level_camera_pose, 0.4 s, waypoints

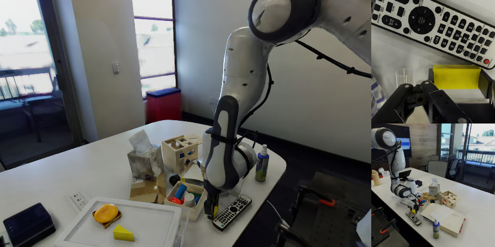R 89 606 604, 1 100 0, -42 0 -91, 58. Camera 629, -1 37 93, 100 3 0
R522652401501600500458500409058

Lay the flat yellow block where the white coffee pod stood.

R520654402500600500458499409018
